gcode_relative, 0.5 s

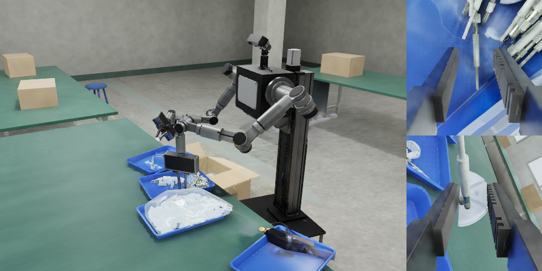R 533 -174 165, 48 86 -18, 53 -12 84, 19. L 506 185 34, -4 -6 -100, -75 66 -1, 24. Camera 942 1677 864, -32 -88 -34, -94 34 0

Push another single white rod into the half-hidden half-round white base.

T1 G91 G1 X0.0 Y0.0 Z0.0 A0.0 B0.0 C0.0 S0.0
T2 G91 G1 X3.7 Y3.0 Z-17.4 A0.8 B-0.3 C2.1 S12.1
